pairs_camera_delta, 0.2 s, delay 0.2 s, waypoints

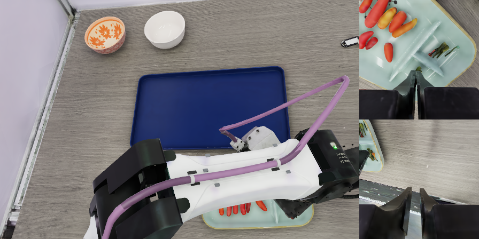R 344 125 545, -7 28 96, 99 13 3, 13. L 206 156 646, -2 22 98, 77 -62 15, 2. Camera 704, -20 -45 -87

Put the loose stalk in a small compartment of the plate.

R: position x=+0 y=+1 z=-1 rotation rx=-0.2 ry=+0.2 rz=-0.1 grip=+1 | L: position x=+2 y=+3 z=-4 rotation rx=-1.7 ry=+0.3 rz=-1.0 grip=-2
